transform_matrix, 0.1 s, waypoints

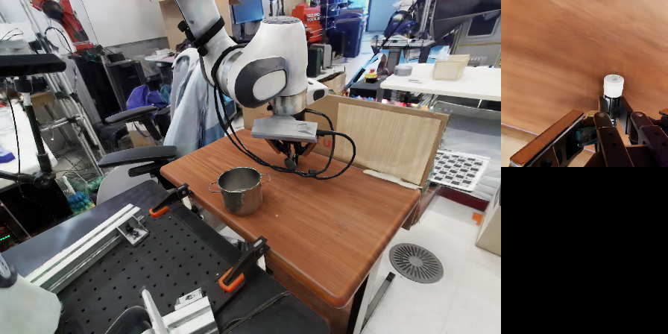R 620 20 18, 19 10 -98, -46 89 0, 15. Camera 168 -356 377, 53 66 -54, 74 -67 -10
matrix: -0.868 -0.460 0.188 0.620 -0.449 0.888 0.096 0.020 -0.211 -0.001 -0.977 0.018; gripper: 0.015

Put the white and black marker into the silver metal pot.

matrix: -0.882 -0.460 0.107 0.607 -0.456 0.888 0.057 0.018 -0.122 0.002 -0.993 0.052; gripper: 0.000
